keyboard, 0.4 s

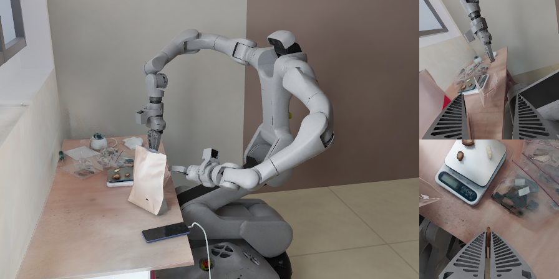R -265 764 1920, -7 99 -8, -68 1 73, 6. L -106 716 1580, -54 32 78, 81 46 37, 103. Base. Camera 834, 0 34 94, 100 0 0

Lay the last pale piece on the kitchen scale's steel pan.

R> a34 r18 s37 k1 j2 x4
